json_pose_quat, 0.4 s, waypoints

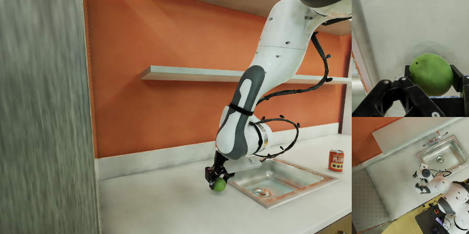R 543 66 29, 27 0 -96, 0 100 0, 54. Camera -12 489 396, 91 -40 -12, -40 -92 -2
{"arm": {"position": [0.543, 0.066, 0.029], "rotation": [0.136, -0.001, 0.991, 0.001], "gripper": 0.054}}

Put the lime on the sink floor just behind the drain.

{"arm": {"position": [0.558, 0.010, 0.071], "rotation": [0.132, -0.001, 0.991, 0.000], "gripper": 0.014}}
